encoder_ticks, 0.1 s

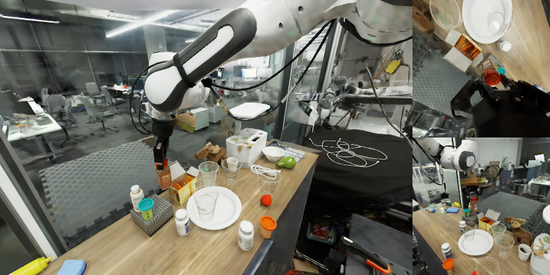R joints -9 39 22 -87 -10 131 -33, 734 131 232, 12 12 -99, -72 70 0, 44. Camera 267 383 541, 64 -66 -40, -73 -68 -5
1947,2497,2299,1063,1934,3544,1669,44

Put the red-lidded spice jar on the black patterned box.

1993,2581,2282,1168,1920,3520,1699,4
